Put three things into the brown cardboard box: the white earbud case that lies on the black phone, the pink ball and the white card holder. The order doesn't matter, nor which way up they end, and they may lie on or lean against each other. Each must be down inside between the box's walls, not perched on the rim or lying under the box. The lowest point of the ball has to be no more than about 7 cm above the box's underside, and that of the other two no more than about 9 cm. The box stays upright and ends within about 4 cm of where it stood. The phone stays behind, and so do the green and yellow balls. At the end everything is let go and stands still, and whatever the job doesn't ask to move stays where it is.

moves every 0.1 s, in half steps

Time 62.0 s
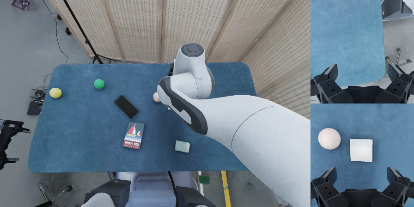C569 R526670327501600501600499506085e549555222 L381630259500600500489500401085e428552150

R409546558
R409552556
R411556557
R435544549
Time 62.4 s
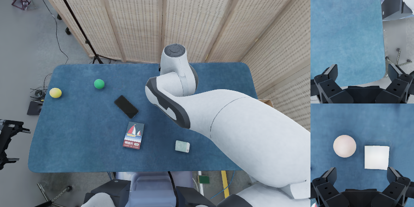C569 R515675331501600501600499506085e546559228 L381630259500600500489500401085e428552150

R443546545
R453546542
R455546541
R462538535
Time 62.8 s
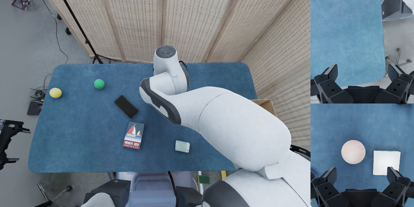C569 R508680334501600501600499506085e543564233 L381630259500600500489500401085e428552150

R469538533
R475538529
R479536529
R482536527
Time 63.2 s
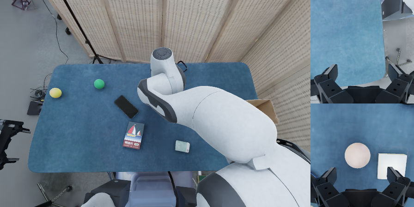C569 R505684335501600500600499506085e542567236 L381630259500600500489500401085e428552150

R482534525
R482532525
R480532525
R483530524
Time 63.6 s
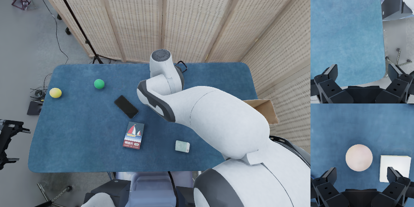C569 R504687336501600500600499506085e541569237 L381630259500600500489500401085e428552150

R483526524
R487520523
R490516522
R490512522
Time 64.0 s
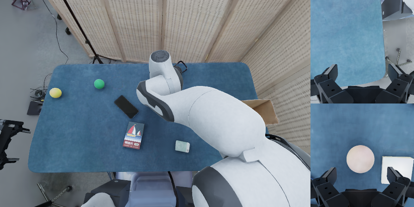C569 R503688336501600500600499506085e541570238 L381630259500600500489500401085e428552150

R491512520
R491512520
R491512518
R493512512
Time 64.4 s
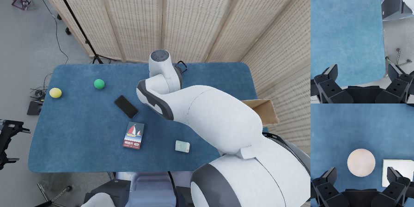C569 R503689338500600501600499505085e541571239 L381630259500600500489500401085e428552150

R495506507
hold
R499496497
R501494496
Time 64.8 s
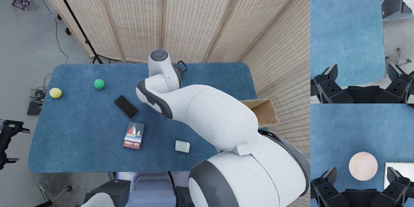C569 R502690340500600501600500505085e540573240 L381630259500600500489500401085e428552150

R504494495
R505496493
R505496493
R505496493
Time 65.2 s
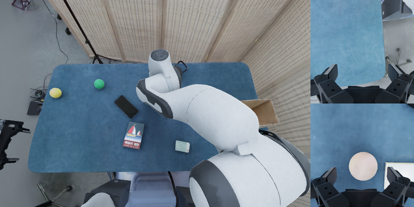C569 R502690340500600501600500505085e541573240 L381630259500600500489500401085e428552150

R503496492
R502496494
R502496494
R501496496
R502520494
R503544492
R503564492
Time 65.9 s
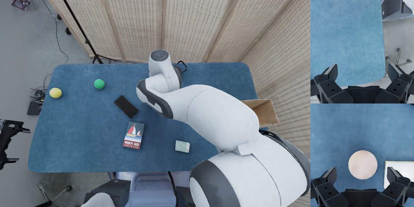C569 R502691339500600500600500505085e541573240 L381630259500600500489500401085e428552150

R503580499
R501578504
R501570509
R502548511
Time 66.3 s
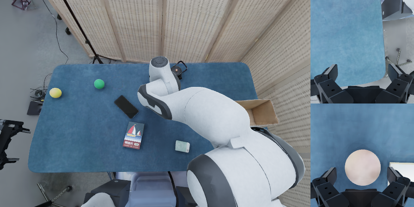C569 R502700337500600498600500506085e540576243 L381630259500600500489500401085e428552150

R502530513
R501518515504500499460
R500512517504500499460
R500512517504500499460
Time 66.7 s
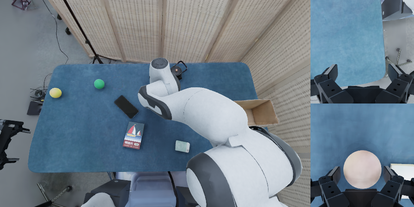C569 R502702337500600498600500506068e540577244 L381630259500600500489500401085e428552150

R501512515504500499460
R500512513504500499460
R499510508503500499460
R498508506501500498460
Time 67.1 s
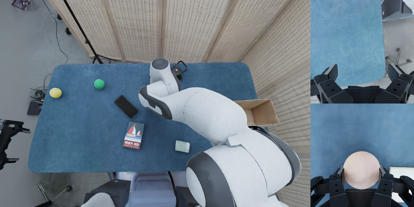C569 R503702338500600500600500506050e540578244 L381630259500600500489500401085e428552150

R497508503501500498460
R497508501501502498460
R498508499
R499508497
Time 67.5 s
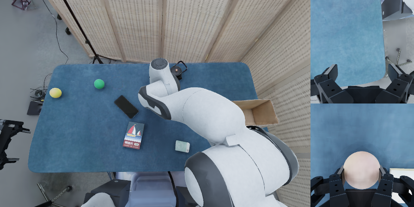C569 R503702339501600501600499506050e540578244 L381630259500600500489500401085e428552150

R499508497
R499508497
R499490497
R499472497
R499432497
R499392496
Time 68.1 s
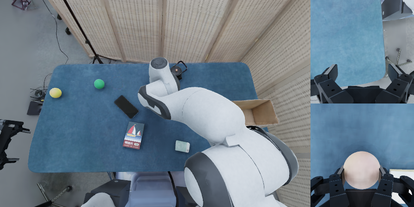C569 R502701340501600502600499506050e540578244 L381630259500600500489500401085e428552150

R500398489
R500414483
R500442477
R501464473493500502490
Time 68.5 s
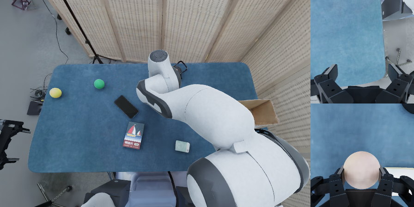C569 R502692342501600503600499506050e540574241 L381630259500600500489500401085e428552150

R502476471493500502490
R501476473493500502490
R500476477
R501478481
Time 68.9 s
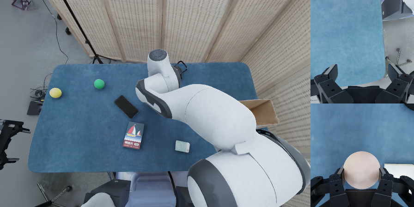C569 R502691340502600501600498506050e540574241 L381630259500600500489500401085e428552150

R504484484
R504492489
R505500493
R501506498
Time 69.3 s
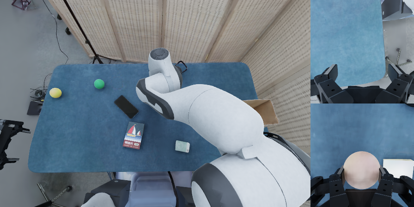C569 R503688338501600500600499505050e541571239 L381630259500600500489500401085e428552150

R499506502
R496504505
R495502507
R497502508
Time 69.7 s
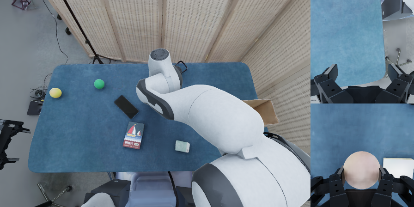C569 R503688338501600499600499505050e541571239 L381630259500600500489500401085e428552150

R497502508
R497502508
R497502508
R497502508
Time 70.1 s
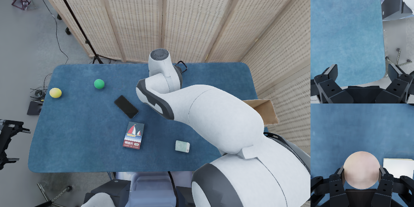C569 R503688338501600500600499506050e541571239 L381630259500600500489500401085e428552150

R498502506
R498504506
R499504504
R499504504
R515460499
R532418495
R558398487
